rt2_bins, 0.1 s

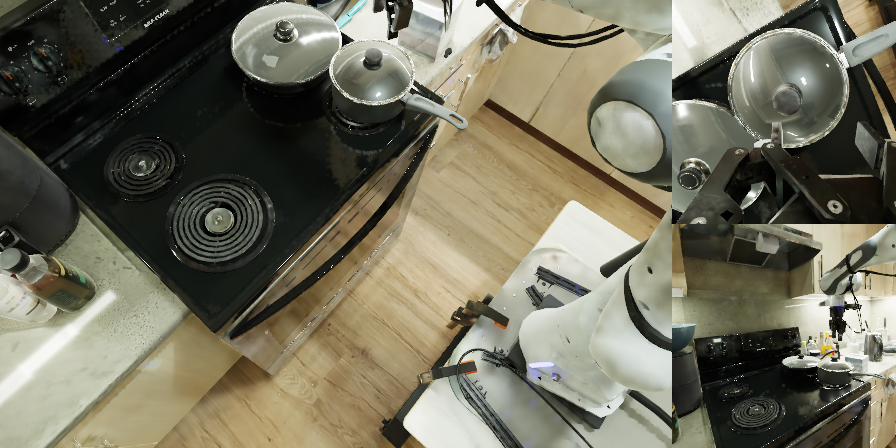R 627 -192 253, 2 -5 -100, -88 48 -4, 66. Camera 243 397 866, 27 -31 -91, -76 -65 0

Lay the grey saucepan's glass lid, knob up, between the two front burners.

0 128 128 128 128 128 129 61
